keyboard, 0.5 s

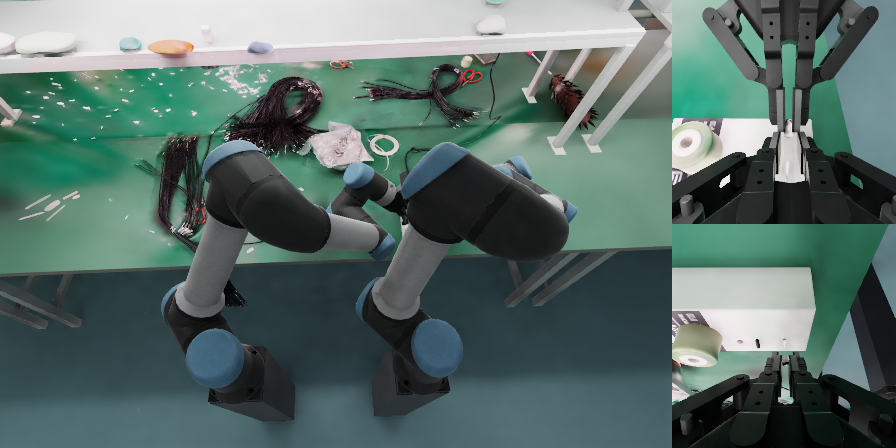R 282 933 629, -71 70 0, 0 0 -100, 7. L 248 946 628, 70 71 1, 1 0 -100, 16. Camera 1049, -1 85 53, 100 1 0

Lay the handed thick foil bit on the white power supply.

R> a1 x7 L> a9 r6 z5
